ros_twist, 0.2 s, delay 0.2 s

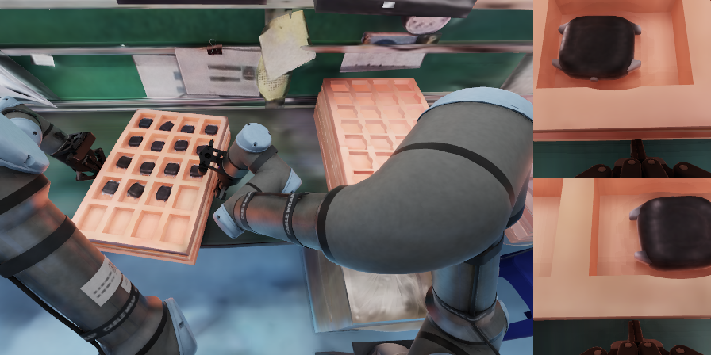R 513 131 32, 7 42 -91, 99 -17 0, 0. L 576 494 35, -7 -42 -90, -99 17 0, 0. Camera 82 -2 768, 54 -3 -84, -4 -100 2

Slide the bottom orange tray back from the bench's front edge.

right_twist: {linear: {x: 0.054, y: -0.004, z: 0.000}, angular: {x: -0.01, y: -0.02, z: 0.14}}
right_gripper: {position: 0.000}
left_twist: {linear: {x: 0.017, y: -0.002, z: 0.001}, angular: {x: -0.03, y: -0.01, z: 0.14}}
left_gripper: {position: 0.000}
